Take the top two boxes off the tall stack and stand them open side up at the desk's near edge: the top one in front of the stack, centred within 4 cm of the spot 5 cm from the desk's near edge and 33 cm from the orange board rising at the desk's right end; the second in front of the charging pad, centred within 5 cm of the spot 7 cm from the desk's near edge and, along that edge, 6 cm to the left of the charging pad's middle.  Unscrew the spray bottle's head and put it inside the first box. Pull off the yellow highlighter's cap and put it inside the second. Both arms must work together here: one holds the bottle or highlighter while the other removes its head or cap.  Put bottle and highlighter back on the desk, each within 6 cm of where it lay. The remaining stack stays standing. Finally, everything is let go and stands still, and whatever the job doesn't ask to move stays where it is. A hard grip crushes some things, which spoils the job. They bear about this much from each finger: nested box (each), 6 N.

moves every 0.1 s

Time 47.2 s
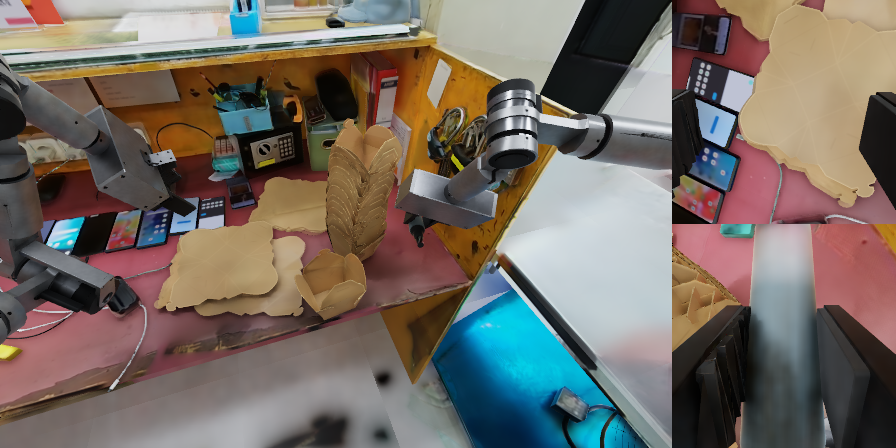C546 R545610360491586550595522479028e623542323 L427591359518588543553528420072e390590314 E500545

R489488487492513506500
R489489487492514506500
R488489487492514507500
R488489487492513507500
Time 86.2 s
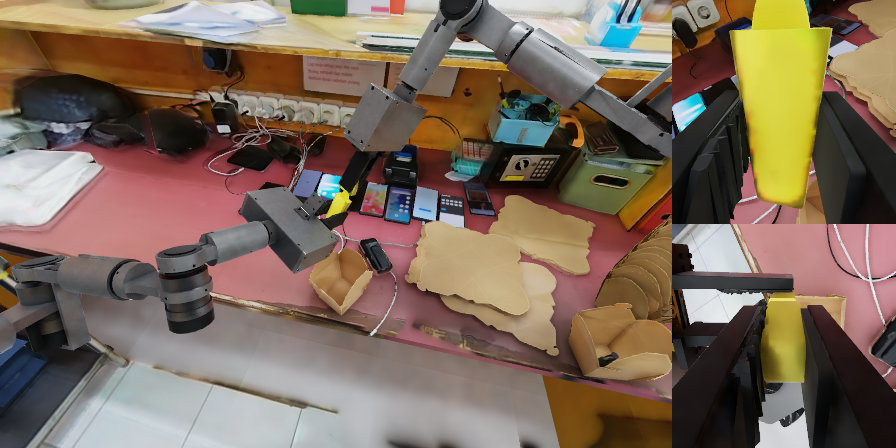C546 R509583356455588485558542570014e595537326 L503598354559541570568522430027e393593311 E500545

R507486503
R507486502
R508483503
R508481504
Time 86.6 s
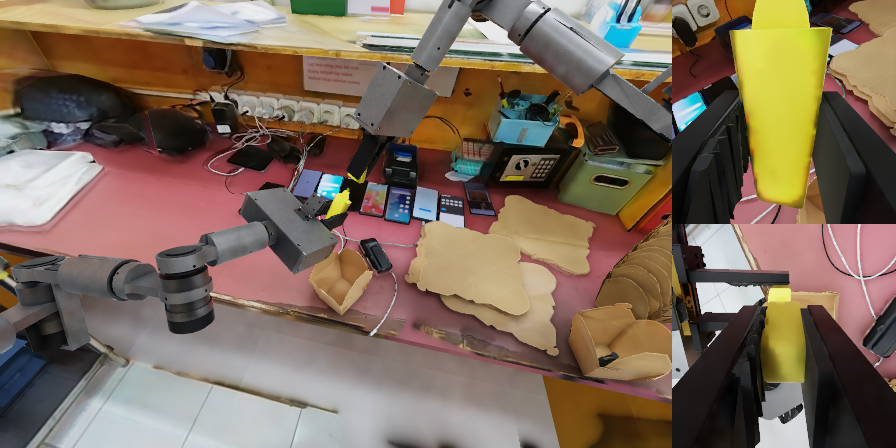C546 R512577358455588485558541570014e596534325 L503599354559541570568522430027e393593311 E500545

R504489502
R501497500
hold
hold
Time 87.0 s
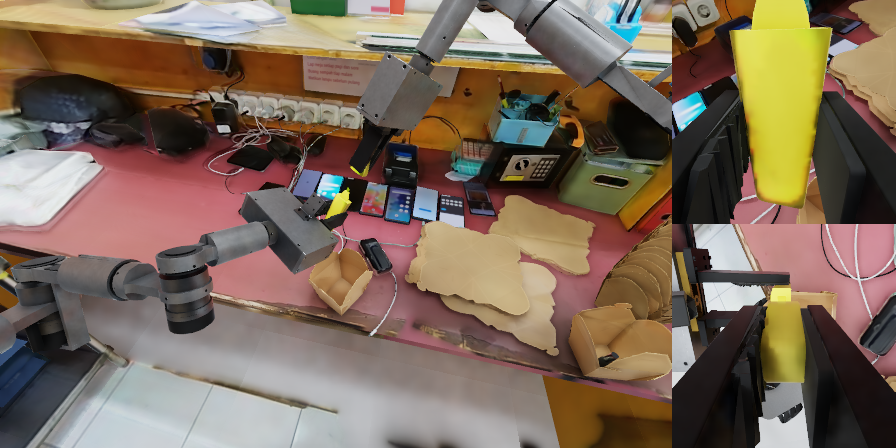C546 R513575358455588486558541570014e596532325 L503599354559541570568522430027e393593311 E500545

hold
L499500504499498500490e502499501
L496500515497494498490e505499501
L491501528494488496490e508499501
L484503540490483494490e513499502
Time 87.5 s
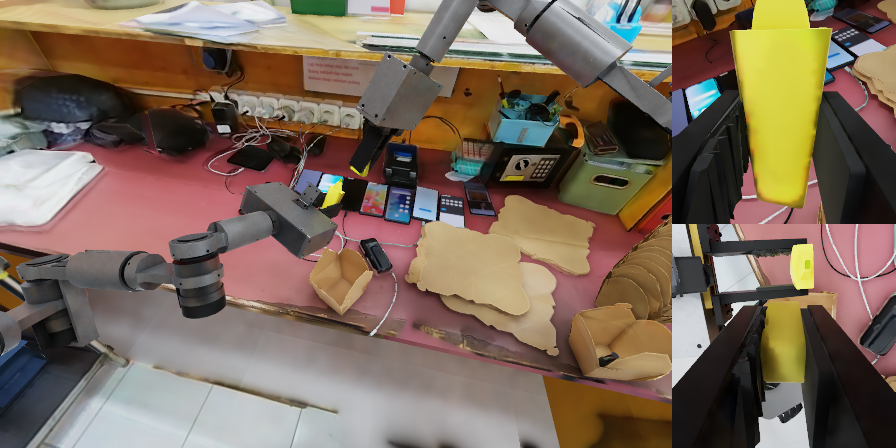C546 R513575358455588486558541570014e596532325 L499600363550544574578514439027e395593312 E500545

L479504547487478492490e516498503
L472508550484474490490e520497503
L470514546481472488490e521497502
L467522540478469488490e524496502
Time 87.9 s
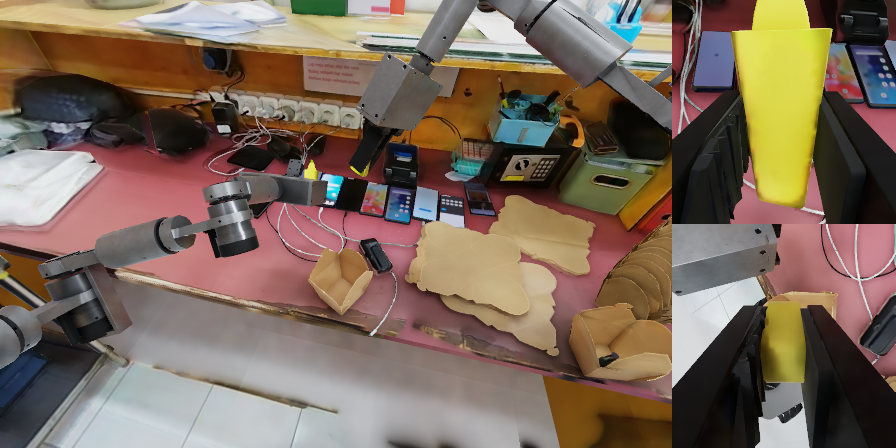C546 R513575358455588486558541570014e596532325 L486606384526559576596488477027e404592313 E500545

L467528529476468488490e526496502
L470535516475469487490e526496501
L475541502473469488490e525496500
L481544488472470490490e527495499
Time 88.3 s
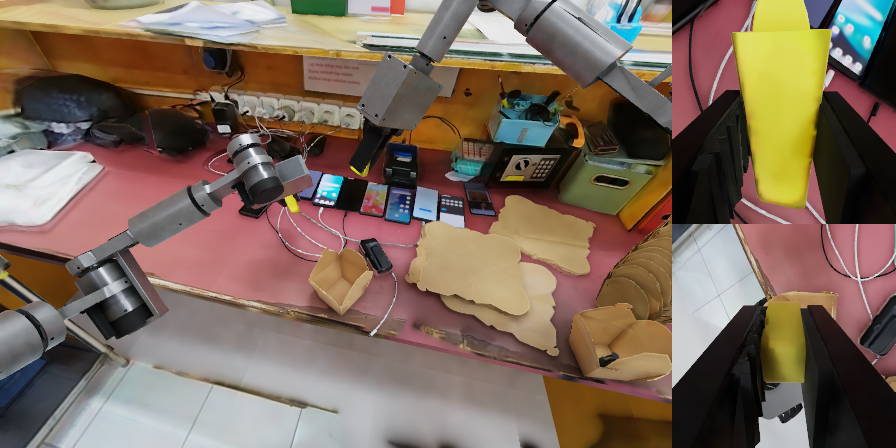C546 R513575358455588486558541570014e596532325 L473623389505584554590473533027e415590313 E500545

L489542476472473491490e525495498
L495540467473476493490e523495498
L500534463475480495490e521495497
L503529461477483497490e518495497
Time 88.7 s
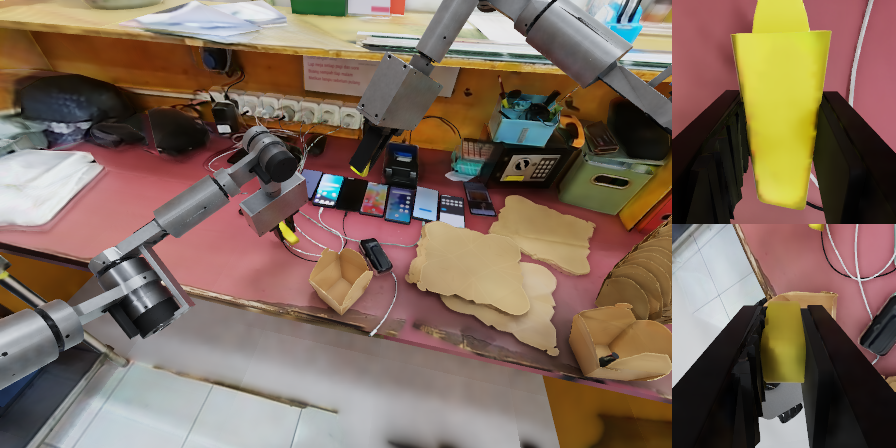C546 R513575358455588486558541570014e596532325 L470640374501598517570487571027e424588312 E500545

L505521465481487499490e515496498
L504514473487491500490e511497498
L503507484493495499490e505499498
L501502494497499499490e502500499
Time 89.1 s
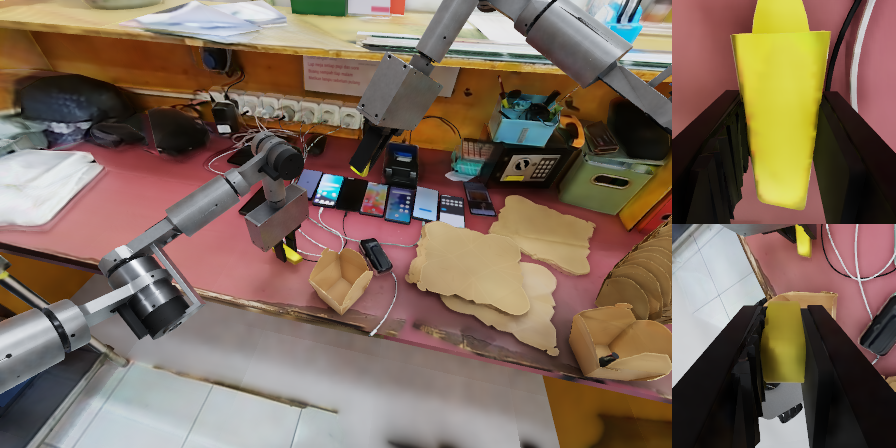C546 R513575358455588486558541570014e596532325 L471645365501600500561499580027e428587311 E500545

hold
hold
hold
hold
R498517499501500496490e496505500
